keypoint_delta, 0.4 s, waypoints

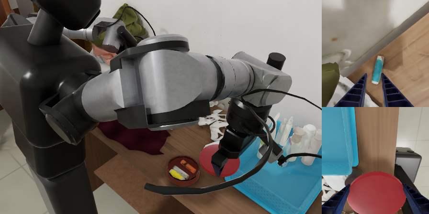R 182 625 519, -1 100 0, -68 -1 -74, 95. L -66 748 1188, 46 79 40, 21 34 -92, 29. Camera 790, 0 64 77, 100 0 0

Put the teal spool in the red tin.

R500500500490500489511500511 L510528505495503497501507489
